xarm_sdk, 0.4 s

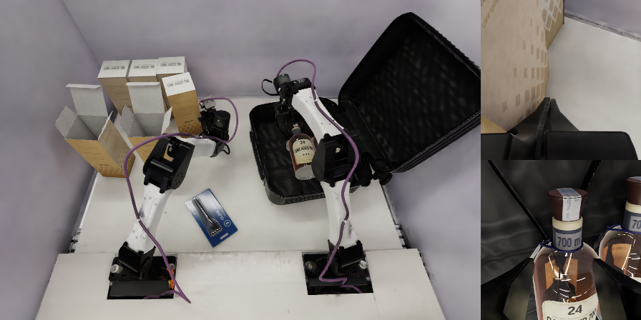R 497 -218 115, 38 -27 -89, 9 -94 33, 59. L 586 149 53, 86 47 -19, 48 -88 -1, 0. Camera -108 10 852, 52 -2 -85, -1 -100 1
right.set_servo_cartesian([496.7, -218.0, 115.4, 159.6, -19.3, 12.4])
right.set_gripper_position(534)
left.set_servo_cartesian([585.5, 148.7, 53.2, -176.3, -79.2, 24.8])
left.set_gripper_position(0)

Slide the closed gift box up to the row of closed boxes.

right.set_servo_cartesian([496.9, -217.9, 115.6, 159.7, -19.3, 12.4])
right.set_gripper_position(536)
left.set_servo_cartesian([585.6, 145.7, 52.6, -176.4, -79.0, 24.9])
